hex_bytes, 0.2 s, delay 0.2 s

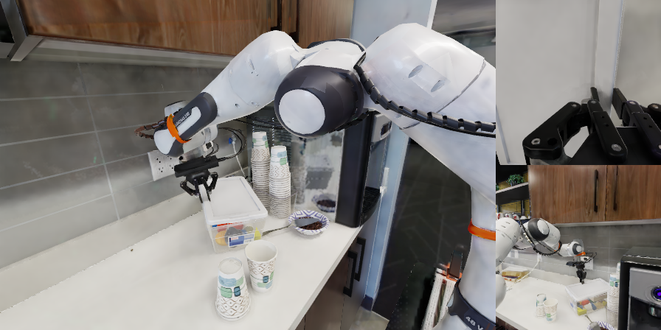R -171 376 739, 16 98 7, -95 17 -26, 22. Camera 527, -1 33 95, 100 4 0

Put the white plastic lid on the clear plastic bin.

80181785D8258287FEFFF
